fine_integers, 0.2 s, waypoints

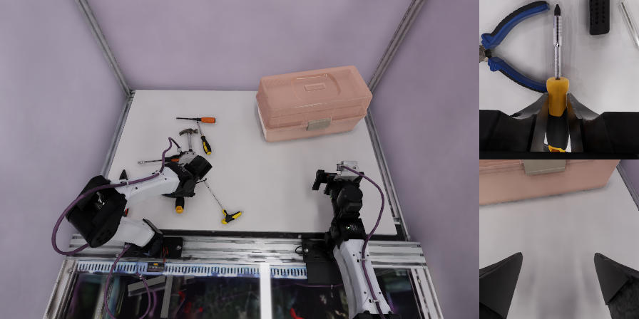R 249 -314 114, 98 -6 -18, -5 -100 3, 92. L 204 235 42, 45 31 -84, 8 -95 -31, 24. Camera -205 -8 944, 52 2 -85, 3 -100 -1
24888,-31400,11444,23673,-298,19784,9164,20351,23462,4200,-27398,-56,-6677,2381

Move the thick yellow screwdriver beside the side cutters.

24891,-31399,11458,23669,-299,19790,9164,20287,23505,1967,-27323,-103,-6820,0
